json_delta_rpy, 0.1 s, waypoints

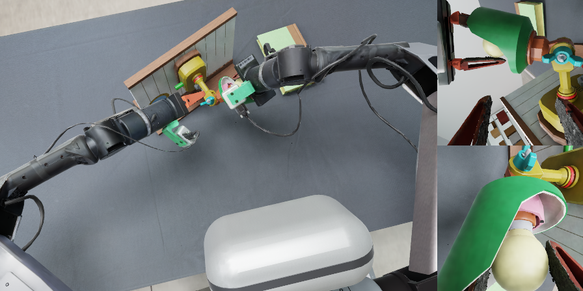R 506 -83 247, 34 31 -89, 83 34 44, 41. L 493 42 278, 38 -82 -43, 18 52 -83, 51. Camera 164 69 1029, 26 -7 -96, -25 -97 0

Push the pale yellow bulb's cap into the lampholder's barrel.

{"right": {"position": {"x": -2.7, "y": 7.3, "z": -1.8}, "rotation": {"roll": 0.7, "pitch": 0.4, "yaw": 0.9}, "grip": 0.60}, "left": {"position": {"x": 0.3, "y": -0.2, "z": 0.7}, "rotation": {"roll": 0.0, "pitch": -0.2, "yaw": 0.0}, "grip": 0.56}}
